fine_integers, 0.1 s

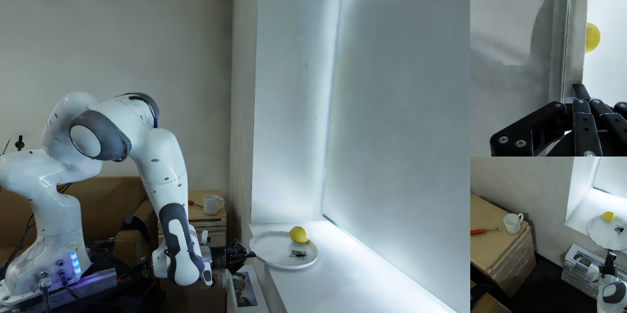R 451 -406 22, 86 -50 -14, 12 -6 99, 1. Camera -217 -832 496, 79 60 -14, 60 -80 0
45147,-40583,2174,15271,8890,7580,55

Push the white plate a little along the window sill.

46979,-41829,1687,15494,8738,7534,25
